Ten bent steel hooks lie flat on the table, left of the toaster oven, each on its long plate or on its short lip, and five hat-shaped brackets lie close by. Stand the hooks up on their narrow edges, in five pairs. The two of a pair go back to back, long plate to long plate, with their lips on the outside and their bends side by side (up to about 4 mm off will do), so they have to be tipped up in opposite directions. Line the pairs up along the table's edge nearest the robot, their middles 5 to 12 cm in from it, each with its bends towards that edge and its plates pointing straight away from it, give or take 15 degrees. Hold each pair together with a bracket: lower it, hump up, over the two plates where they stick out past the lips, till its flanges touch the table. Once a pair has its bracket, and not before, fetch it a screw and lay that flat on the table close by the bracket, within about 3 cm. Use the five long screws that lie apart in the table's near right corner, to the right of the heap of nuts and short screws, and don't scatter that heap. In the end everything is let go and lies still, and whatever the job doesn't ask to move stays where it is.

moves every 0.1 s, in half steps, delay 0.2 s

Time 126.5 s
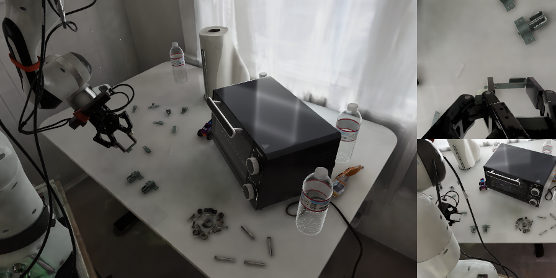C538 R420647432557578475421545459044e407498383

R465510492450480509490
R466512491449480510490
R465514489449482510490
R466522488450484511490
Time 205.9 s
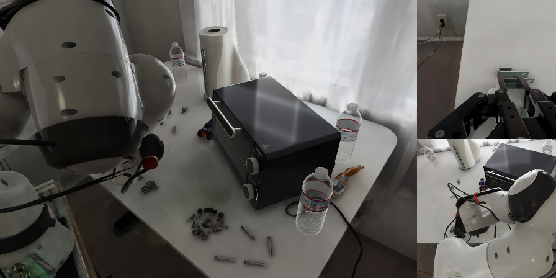C538 R402655425439557555566499575020e459531322

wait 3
R494502503
R490504507
R486506511
R484506512
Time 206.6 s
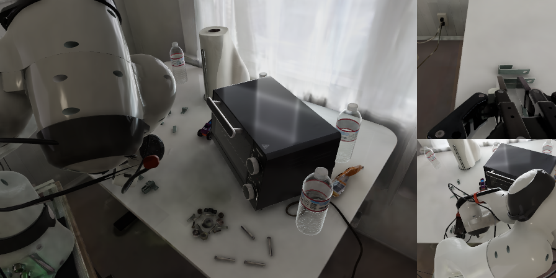C538 R402656425439558554566500575020e460531323

R484506515
R484506518
R487504515
R490504515
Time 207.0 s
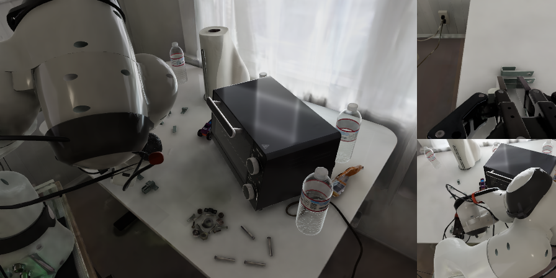C538 R401657426439559553565500576020e461532325

R491502514
R494502511
R496502510
R497500508
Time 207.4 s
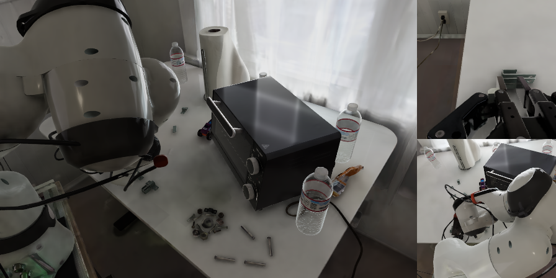C538 R399658427439559553565500576020e462534326

R497500508
R498500507
R498500507
R498500504
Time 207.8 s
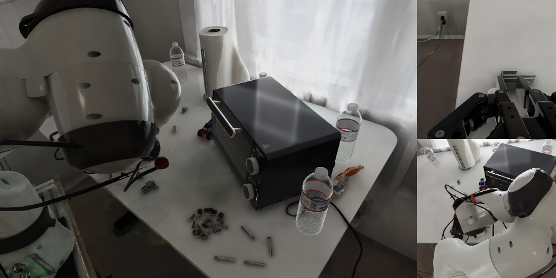C538 R399658427439558553566500575020e462535326

hold
hold
hold
hold
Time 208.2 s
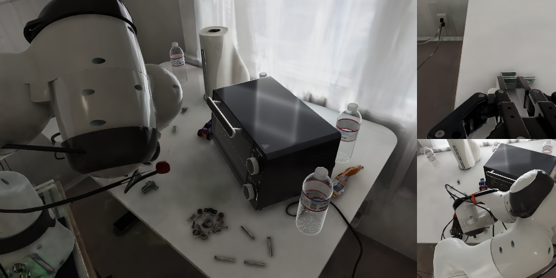C538 R399658428439557554566500575020e462536326

hold
R501500499500500500526
R501500499500500500526
R501500499500500500526
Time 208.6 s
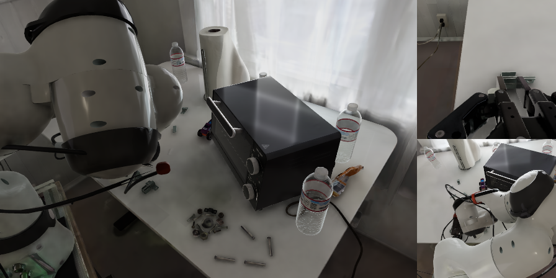C538 R399658428439557554566500575020e463537325

R500500500501500499518
R500498500501498499509
hold
hold
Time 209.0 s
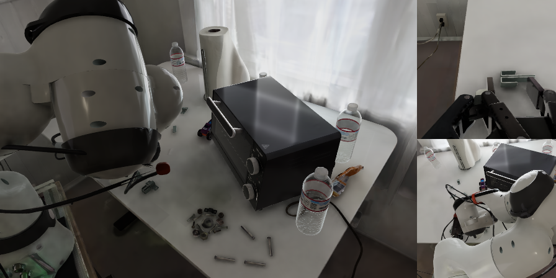C538 R399658428439558554567501575046e463537325

hold
hold
hold
hold
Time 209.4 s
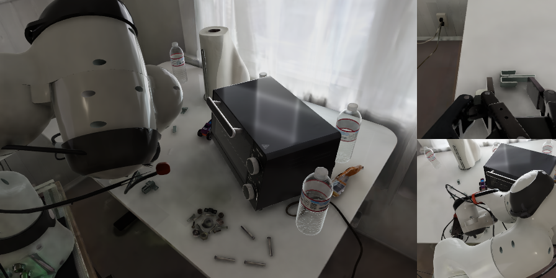C538 R399658428439558554566500575046e463537325

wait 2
R500496497
R502492496
R506484492
R510476488
R524462488497500500500
R536450488494500497500
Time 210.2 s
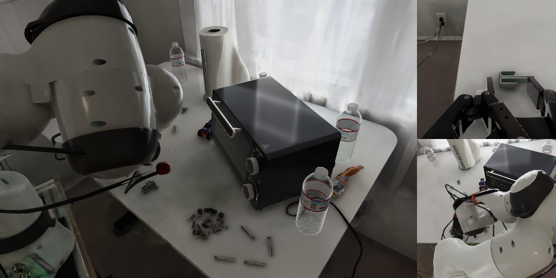C538 R399658428439557554566499575046e462536325

R548448507490498493500
R555454523486496488500
R553464532483496485500
R555474547481494483500
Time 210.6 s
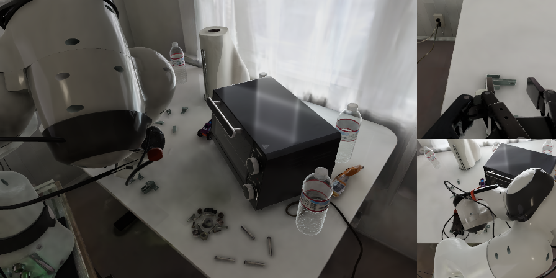C538 R405652430440558555565496576046e459529325

R556482559481494483500
R560486569479492481500
R547490555483494485500
R549490558482496484500
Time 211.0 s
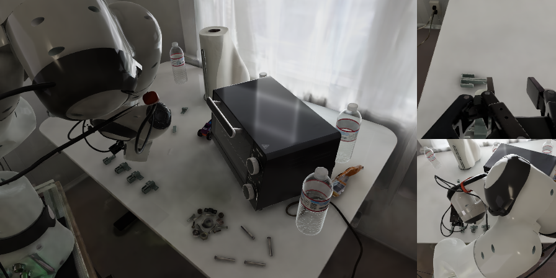C538 R412648438443565551562494578046e454519333

R555494558482496484500
R565496565481496483500
R555496552485498487500
R557494557483496485500
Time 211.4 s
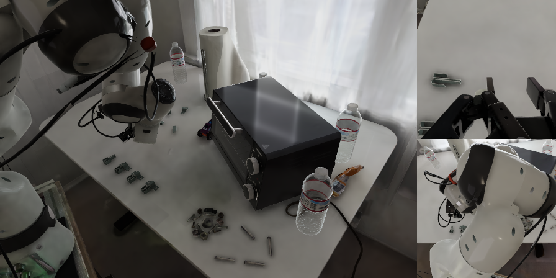C538 R419646449448573544558493581046e449512347

R556494559483496485500
R565496568482496484500
R552494555485498487500
R552494558485498487500
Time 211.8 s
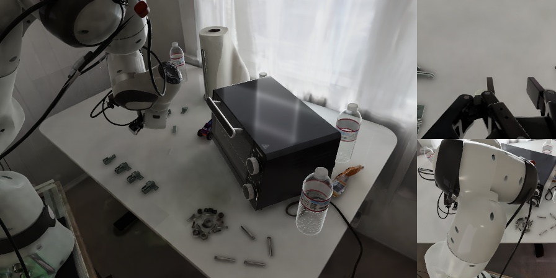C538 R425646456451578539555492583046e445509356

R555496561483498485500
R562498568482496484500
R550496555486498488500
R548498559486498488500
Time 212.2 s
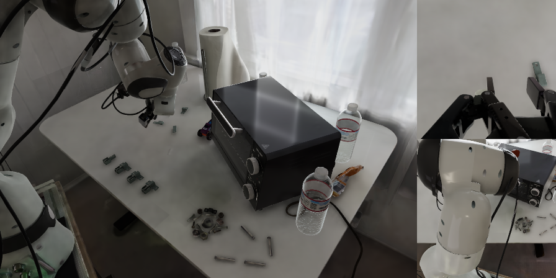C538 R434646467457584533550492586046e440509367

R552502561485498487500
R560506569483496485500
R547506558486500491500
R546512563486500491500
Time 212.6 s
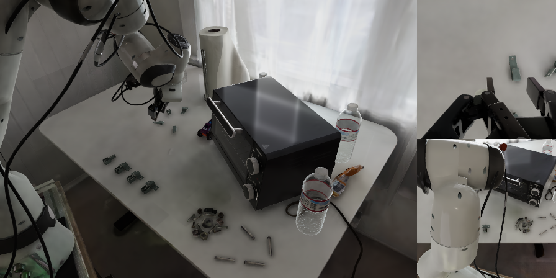C538 R440645475463589527547492588046e438510374

R549520566486498491500
R558526575483496488500
R545526562486500494500
R545534568486500494500
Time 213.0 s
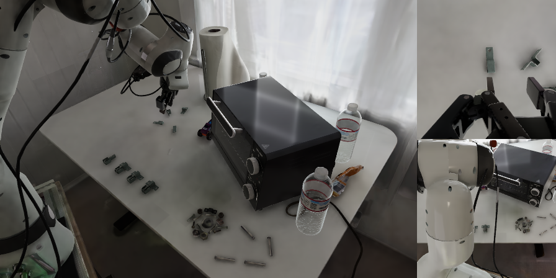C538 R447644483469593521543494590046e435513381

R548540568485498493500
R552542569485498490500
R545542565486498491500
R537546556489500494500
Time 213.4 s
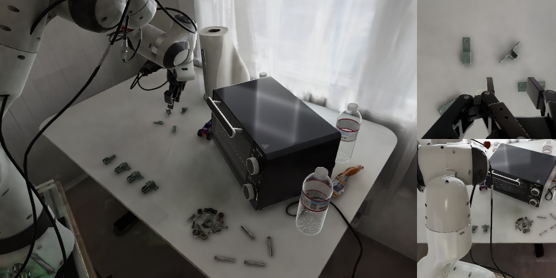C538 R453645492473595515539496592046e435519389

R530548543490502496500
R526548533492502497500
R522544523493504498500
R514538514493504501500
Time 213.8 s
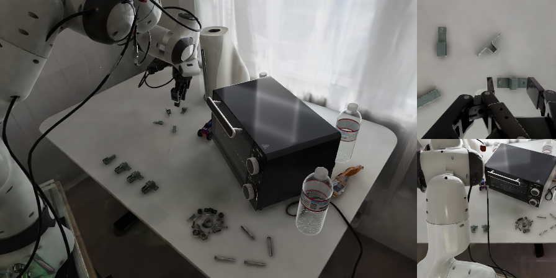C538 R458649500478597511536498593046e435528396

R508534509493506501500
R506534503494506500500
R504534502494506500500
R503534500494506500500
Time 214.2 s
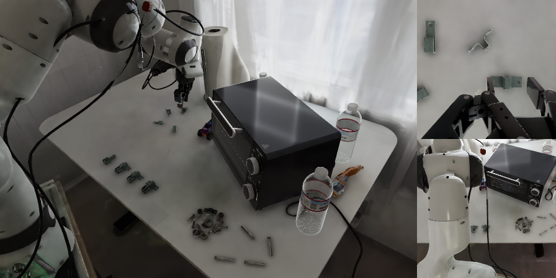C538 R460652502478597510535499593046e436532398

R501536501496506501500
R501536501496506501500
R503532500497506500500
R503526500
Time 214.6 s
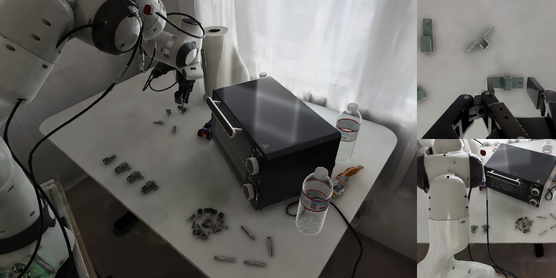C538 R460654502477597509536499593046e436533398

R504522502
R503520503
R503520503
R503520503
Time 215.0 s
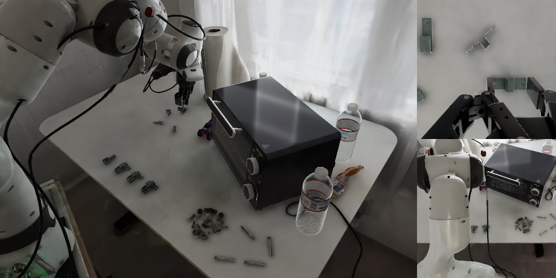C538 R459655502477597509536500593046e436534399

R503518503
R503514506
R503508506
R503502503
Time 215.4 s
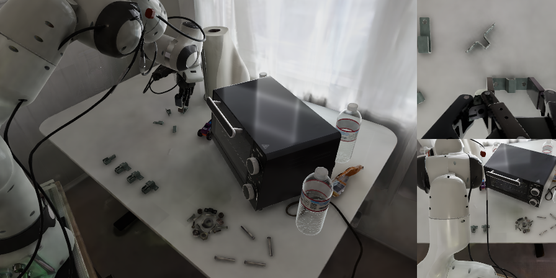C538 R460657502478597508537501593046e436535399

hold
R501496499
hold
hold
